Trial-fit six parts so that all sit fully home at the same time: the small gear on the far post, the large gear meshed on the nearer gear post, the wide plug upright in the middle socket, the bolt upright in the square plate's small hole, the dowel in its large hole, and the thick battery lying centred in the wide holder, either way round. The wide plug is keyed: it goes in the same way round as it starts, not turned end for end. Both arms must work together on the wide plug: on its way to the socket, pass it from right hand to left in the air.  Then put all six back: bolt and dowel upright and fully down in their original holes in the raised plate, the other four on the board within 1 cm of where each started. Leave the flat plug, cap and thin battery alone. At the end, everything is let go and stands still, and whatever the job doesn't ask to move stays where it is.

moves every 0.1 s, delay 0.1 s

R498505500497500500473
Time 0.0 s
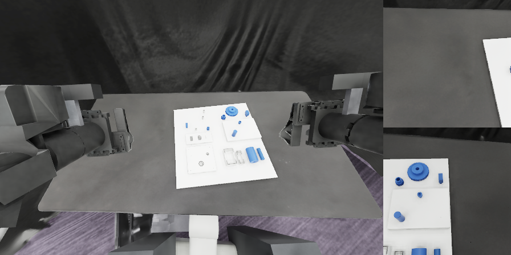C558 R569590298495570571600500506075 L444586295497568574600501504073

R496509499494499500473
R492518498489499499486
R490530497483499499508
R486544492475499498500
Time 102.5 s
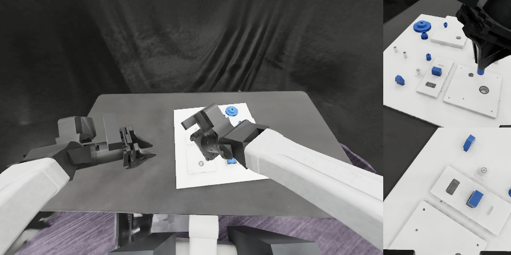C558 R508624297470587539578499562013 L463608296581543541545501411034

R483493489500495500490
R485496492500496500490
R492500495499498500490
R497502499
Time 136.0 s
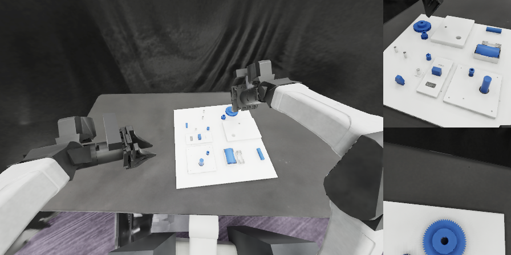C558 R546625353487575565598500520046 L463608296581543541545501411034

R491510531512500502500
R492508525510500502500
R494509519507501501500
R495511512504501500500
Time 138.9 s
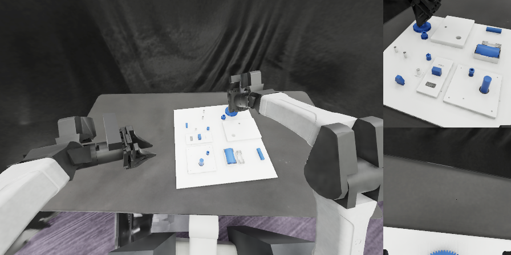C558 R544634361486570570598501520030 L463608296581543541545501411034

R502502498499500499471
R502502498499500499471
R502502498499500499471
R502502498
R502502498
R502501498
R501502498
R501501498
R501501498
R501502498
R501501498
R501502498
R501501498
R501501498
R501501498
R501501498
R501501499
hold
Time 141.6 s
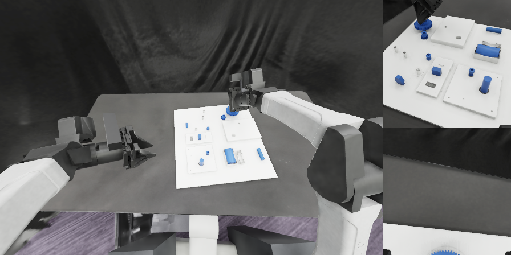C558 R544629359486570570598500520030 L463608296581543541545501411034

R457446493511492503490
R458458492510492503490
R456466490509491503490
R458471489509492503490
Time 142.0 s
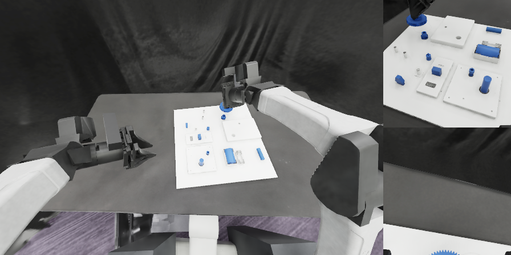C558 R532622356480568571596500528030 L463608296581543541545501411034

R460473490510492504490
R456470492512491505490
R453466494514490506490
R455462497515490506490
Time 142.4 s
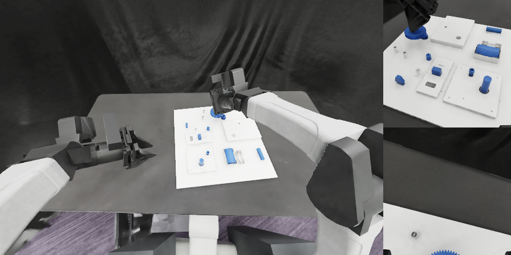C558 R521625350474569568593500536030 L463608296581543541545501411034

R462468500515492507490
R471474503514495507490
R479480505513497506490
R483480507512497506490
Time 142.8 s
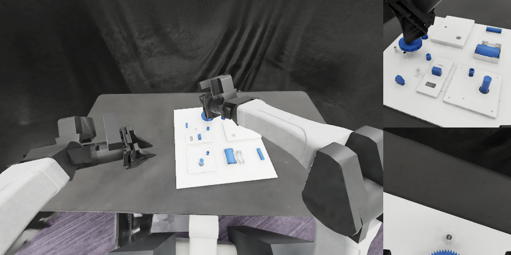C558 R512627348469566568591499542030 L463608296581543541545501411034

R483479508511498506490
R485480508510498506490
R487483507509498505490
R489488505507499504490
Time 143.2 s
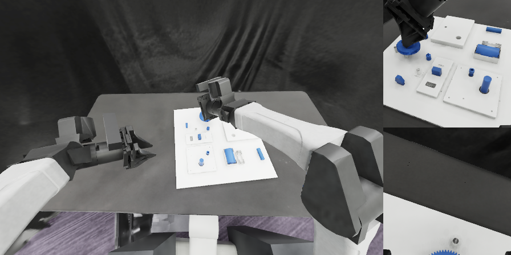C558 R510627349467563570590499543030 L463608296581543541545501411034

R490491504506499504490
R490494504505499503490
R491494504505499503490
R491494504505499503490
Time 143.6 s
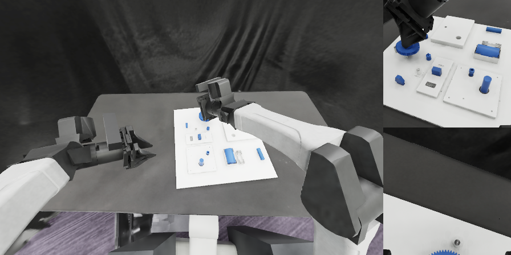C558 R510627349467563570590499543030 L463608296581543541545501411034

R492494504505499503490
R492494504505499503490
R492494504505499503490
R491494504505499503490
R492493504504499503490
R494493504504499503490
R496494503503500502490
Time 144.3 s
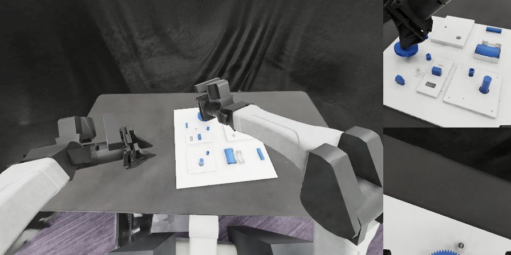C558 R508627349466560572590499544030 L463608296581543541545501411034

R499496502
R500497500
R500497500
R500498499
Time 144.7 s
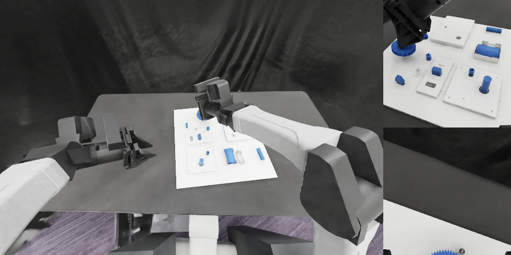C558 R508627350465559573590499544030 L463608296581543541545501411034

R500498499
hold
hold
R500498499
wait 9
R500502499
R500505499499500500490
R500507499498500499490
R500508500
R500510500
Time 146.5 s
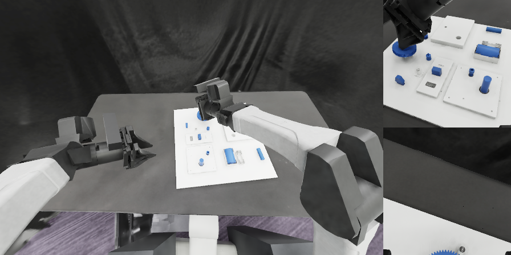C558 R508627349465559573590500543030 L463608296581543541545501411034

R500513499497500499490
R500516499497500499490
R500519499496500498490
R500520500497500498490
R500521501497500498490
R499523502497499499490
R499524502497500499490
R499526503
R499527504
R499528504497500498490
R499528503497500498490
R499526503497500498490
R499524502497500498490
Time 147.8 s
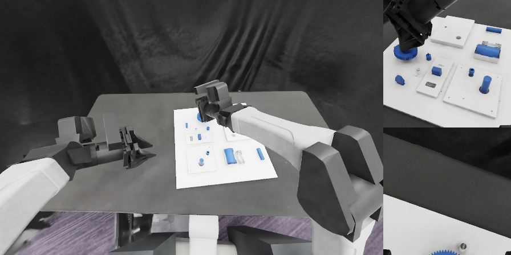C558 R508630349466561572590500543030 L463608296581543541545501411034

R499522502
R499522502
R499522502
R499522502
R499522502
R499522502
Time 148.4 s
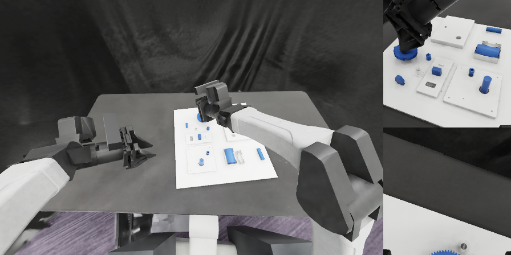C558 R508631350466560572590500543030 L463608296581543541545501411034

R500520500497499498490
R501509498
R502506497
R502506497
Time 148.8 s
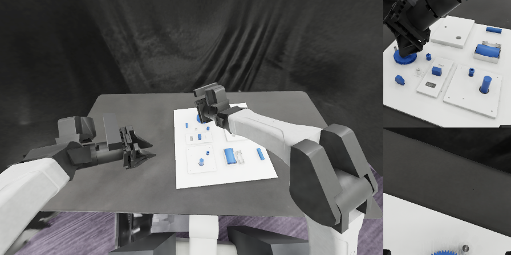C558 R507634351466561571590499543030 L463608296581543541545501411034

R502506497
R502506497
R502506497
R502506497
R502506497
R502506497
R502505497
R502506497496500498490
R502506497494500497490
R502507496492500496490
R502507496491500496490
R503507495491500496490
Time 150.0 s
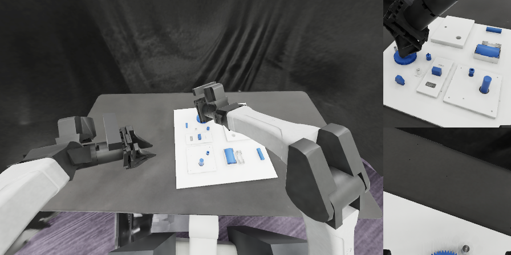C558 R507635351468566568590499544030 L463608296581543541545501411034

R503507495491500496490
R503507495493500497490
R504507494495500497490
R503508494496500498490
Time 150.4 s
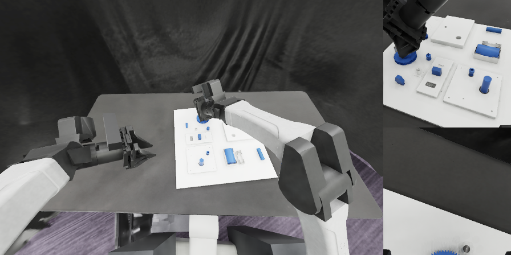C558 R507635351469570564590499544030 L463608296581543541545501411034

R504508494496500498490
R504508494496500498490
R504508494497500498490
R504508494497500498490
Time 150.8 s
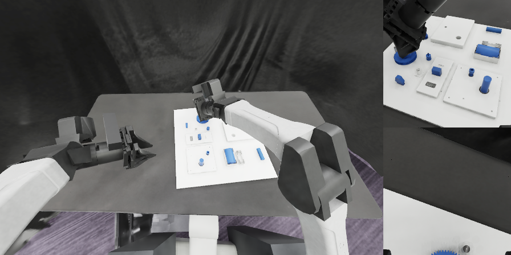C558 R507635351469570564590499544030 L463608296581543541545501411034

R504508494497500499490
R503508494497500499490
R503508494497500499490
R503508494497500499490
R503508494497500499490
R503507494497500499490
R502498497498500499490
R500488500500500500490
R500488500500500500514
R500488500500500500513
R500489501501500500512
R497485504503500502500
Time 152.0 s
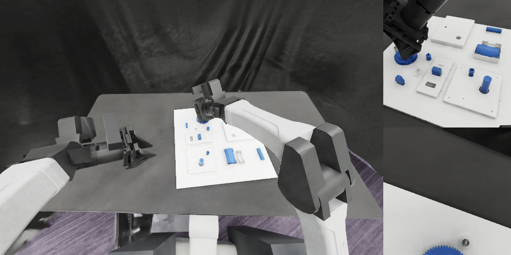C558 R508636350471572562590499544043 L463608296581543541545501411034

R496485504503500502500
R497485505503500502500
R497485505503500502500
R497485505503500502500
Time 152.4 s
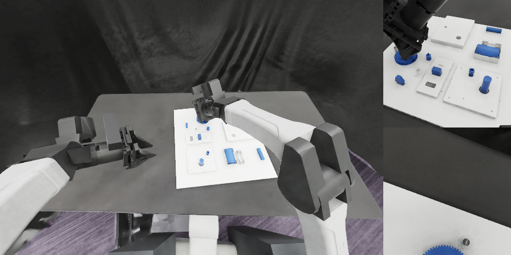C558 R508636349471573562590499544041 L463608296581543541545501411034

R496475507506500503500
R495465509509500505500
R495449510512500506500
R494434512515500508500
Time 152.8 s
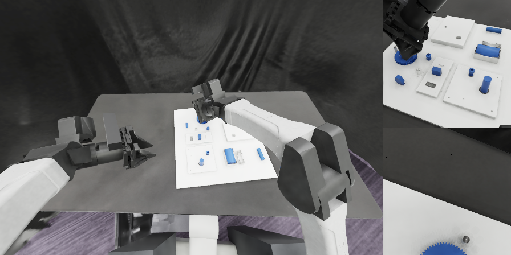C558 R508636349471574561590499544041 L463608296581543541545501411034

R503436508514502507500
R511440506513503507500
R524453500509505505500
R532465497505507504500
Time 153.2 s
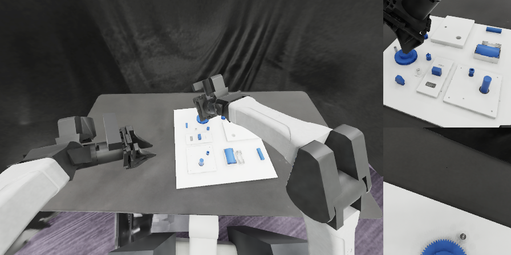C558 R510628346471572563590499544041 L463608296581543541545501411034

R530471501505506503500
R533473500504507503500
R532473497504507503500
R530471495504507503500
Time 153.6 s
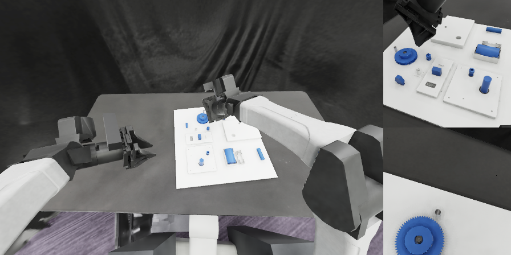C558 R521631342476577559592499538041 L463608296581543541545501411034

R528469498506506503500
R524468502507506504500
R520469503507505504500
R516470504508504504500
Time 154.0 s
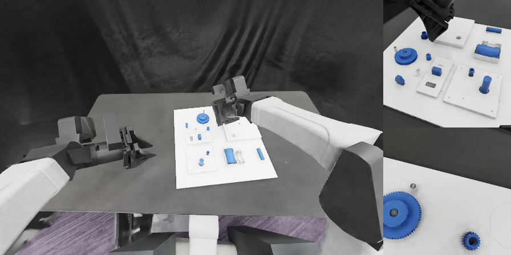C558 R530631338481580556594499533041 L463608296581543541545501411034

R513471505508504504500
R508470507509503504500
R506470509509502504500
R506469509509502504500
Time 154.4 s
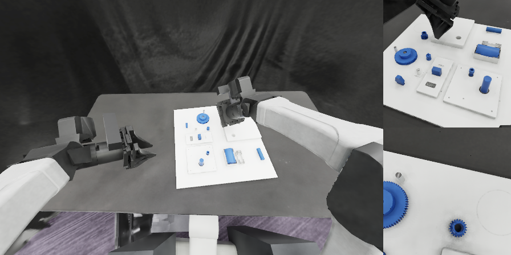C558 R533631337483582555595499531041 L463608296581543541545501411034

R508470508509503504500
R509470507509503504500
R509469508510503504500
R506469509510502504500
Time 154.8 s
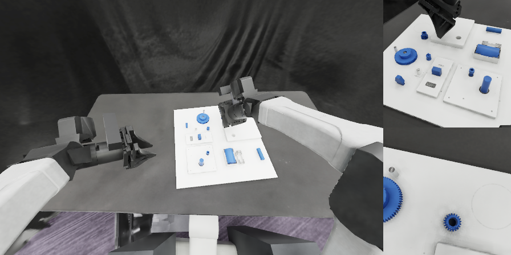C558 R536632335484583553595499530041 L463608296581543541545501411034

R503469511511502504500
R501469512511501504500
R500469512511501504500
R500469512511501504500
R500469512511501504500
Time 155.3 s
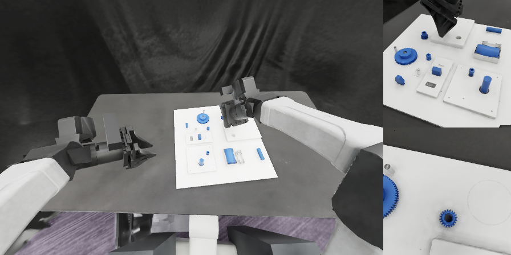C558 R537631335484583553596499530041 L463608296581543541545501411034

R500471513511501504500
R499477513509501504500
R497487512507501503500
R496496509504500502500
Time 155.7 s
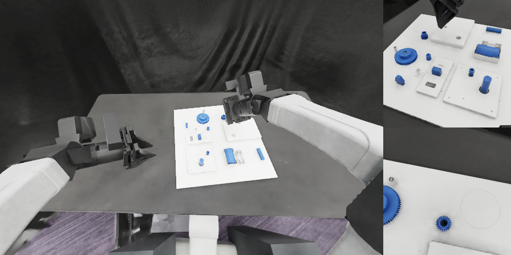C558 R538624337483579560596499528041 L463608296581543541545501411034

R496501505
R497502503
R498503501
R498504500
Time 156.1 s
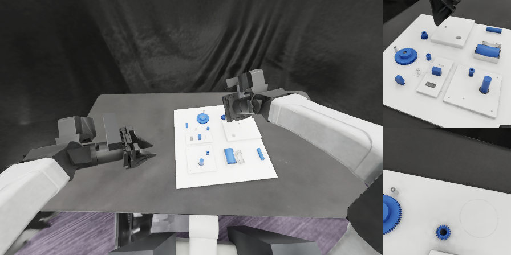C558 R537623338482577562596499529041 L463608296581543541545501411034

R499504499
R499505499
R499504499
R499504499
R500504499
R500504499
R500504499
R500504499
R500504499
R501504499
R501504499
R497505508503500501491
R494506516506500502491
R490507529511500503500
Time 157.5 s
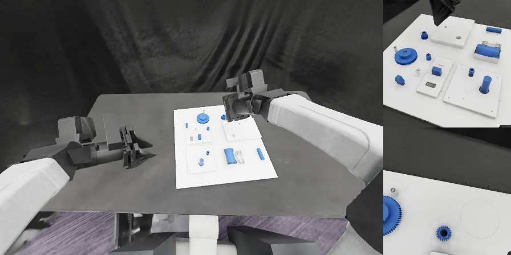C558 R536624340482576562596500528028 L463608296581543541545501411034

R488506535514500504500
R489503534514500504500
R491502528512500503500
R492502523511499503500
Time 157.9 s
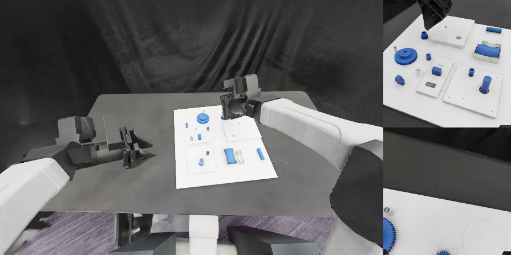C558 R534628348480570569596500528032 L463608296581543541545501411034

R494505516507500502500
R496508509503499501500
R498511503
R499507501500499500500
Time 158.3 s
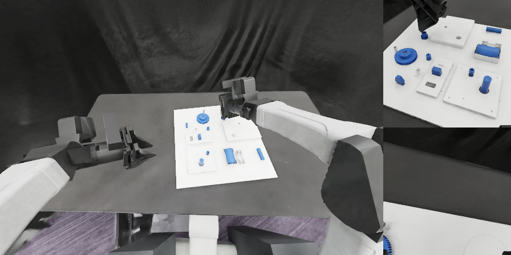C558 R533631351479567571596500528032 L463608296581543541545501411034

R499506501
R499506501500500499500
R500509500499500499500
R500511499
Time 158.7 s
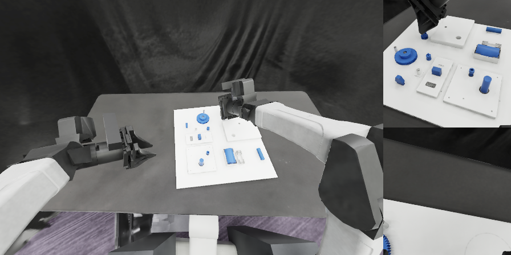C558 R533633351479568571596500529032 L463608296581543541545501411034

R500508499
R500504500
R499502500
R499502500
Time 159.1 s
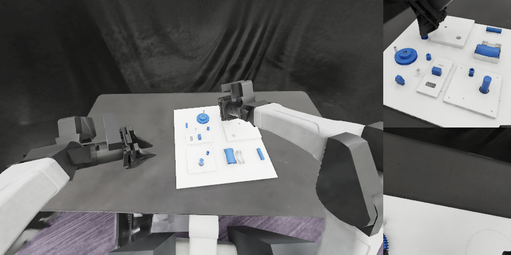C558 R533634351479568570596500528032 L463608296581543541545501411034

R499502500
R499502500
hold
hold
hold
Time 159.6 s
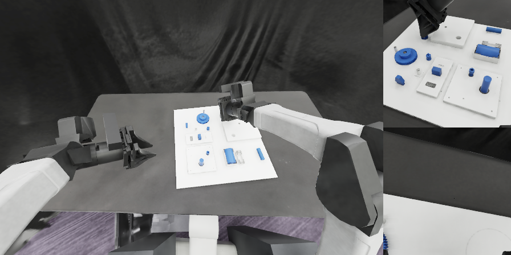C558 R533635350479568570596500528032 L463608296581543541545501411034

hold
hold
hold
hold
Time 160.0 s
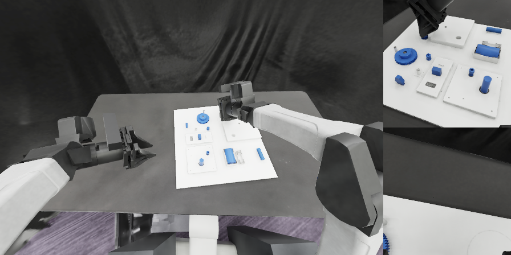C558 R533635351479568570596500529032 L463608296581543541545501411034

hold
hold
R501500500499500500468
R501500500499500500468
R501501500499500500482
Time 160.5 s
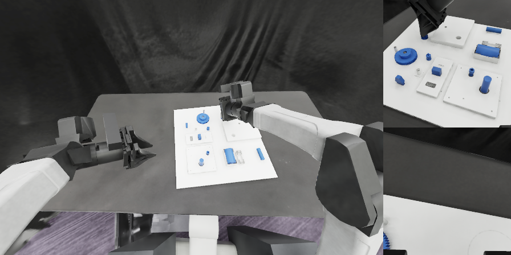C558 R532635351479568570596500529013 L463608296581543541545501411034

R501501500499500499488
R501500500499500499488
R501500500499500499488
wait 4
R501500498
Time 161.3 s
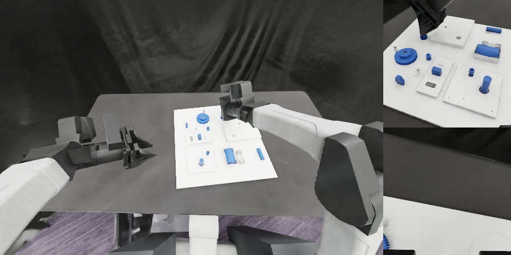C558 R532635351479568570596500529013 L463608296581543541545501411034

R502500498
R502501498
R502500498
R501500499
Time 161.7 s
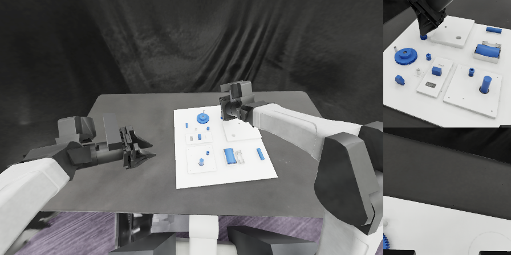C558 R532635351479568570596500529013 L463608296581543541545501411034

hold
hold
hold
hold
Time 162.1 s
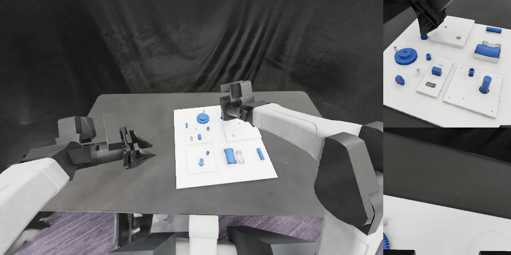C558 R532635351479568570596500529013 L463608296581543541545501411034

R501490500502500500490
R501479500503500501490
R500464500506500502490
R500448500508500502490
R489449505510497503490
R476451512513494503490
R462456520515490504490
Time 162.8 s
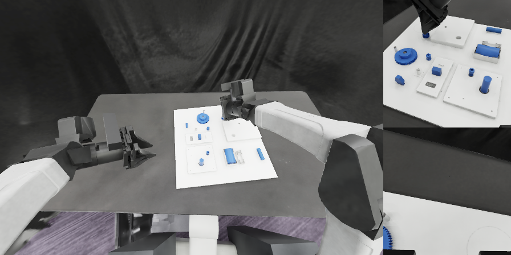C558 R532631350479568570596500530013 L463608296581543541545501411034

R453463521514488504490
R454472521513488505490
R460486519510488504490
R468495515508489504490
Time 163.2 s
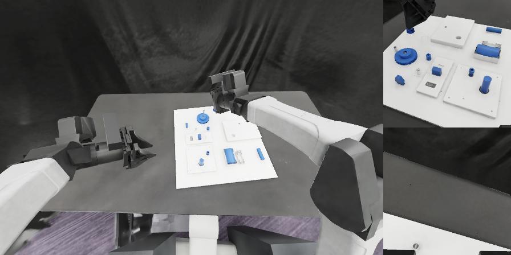C558 R520624354471562573592497538013 L463608296581543541545501411034

R471494515508490505490
R473487515509490505490
R472480516511490506490
R475480515510492506490
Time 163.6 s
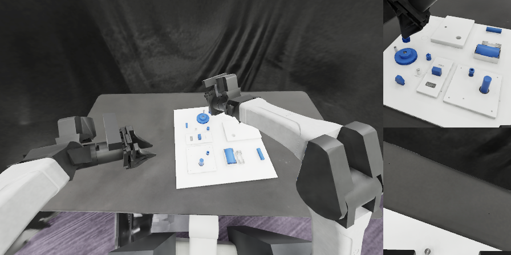C558 R516628356468563571590497543013 L463608296581543541545501411034

R478484513509493506490
R480489512507495505490
R482492511507495505490
R482492511506495505490
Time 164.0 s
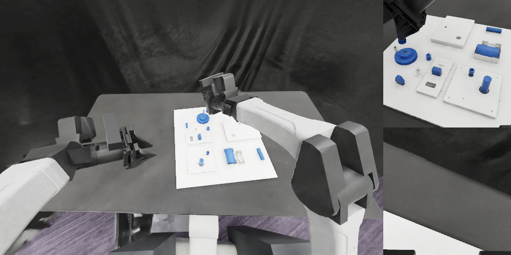C558 R514629357467562571589497545013 L463608296581543541545501411034

R484488510507496505490
R485485510507496506490
R486483509507496506490
R486483509507496506490
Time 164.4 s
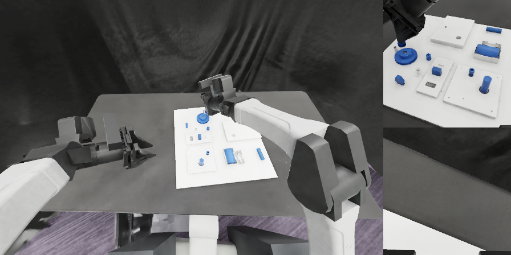C558 R514630357467563570589497545013 L463608296581543541545501411034

R486483509507496506490
R486483509507496506490
R487483509507496505490
R489485509507497504490
R492488507505498503490
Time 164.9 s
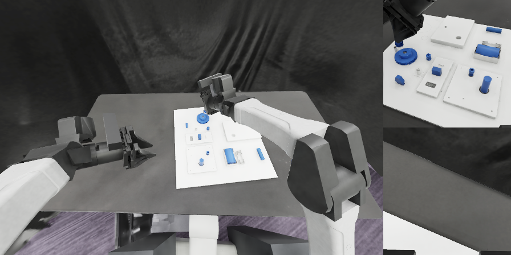C558 R511628358463559571588498548013 L463608296581543541545501411034

R496493505504499502490
R499497502
hold
R503502499
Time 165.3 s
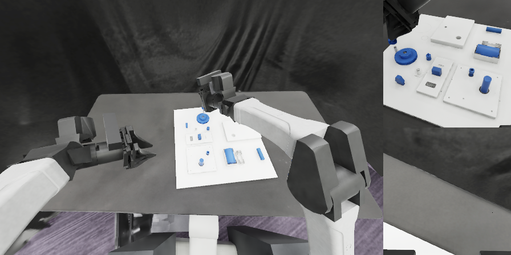C558 R509625360460555573587498549013 L463608296581543541545501411034

R503503498
R503504497
R503503497
R503504497
R503504498
R503504497
R503503498
R502502498
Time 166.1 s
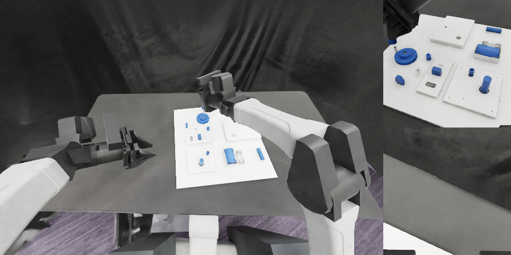C558 R509627359460556573587498549013 L463608296581543541545501411034

R502499500
R501498500
R501498500
R501498500
R501501500499501499490
R501504500
R502507499
R502510499498501499490
R502512499497501499490
R501513500497501498490
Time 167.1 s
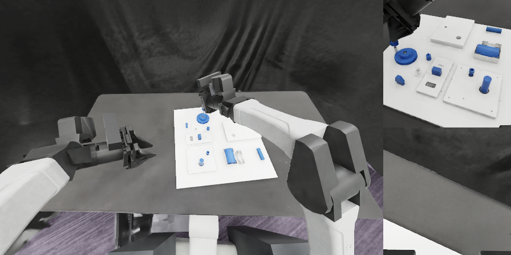C558 R510627359461556573587498549013 L463608296581543541545501411034

R501516499497501498490
R502519499496501498490
R501520500496501498490
R501522501497501498490
R501522501497501498490
R500521502
R500519503
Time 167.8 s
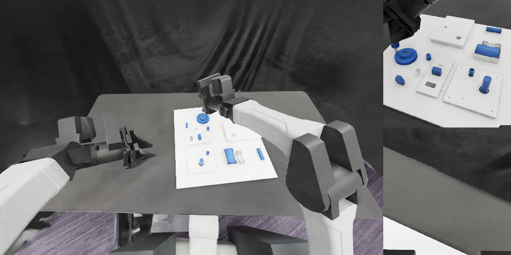C558 R510629359461558572587499549013 L463608296581543541545501411034

R499519504
R500518504
R500518503
R500520502498501499490
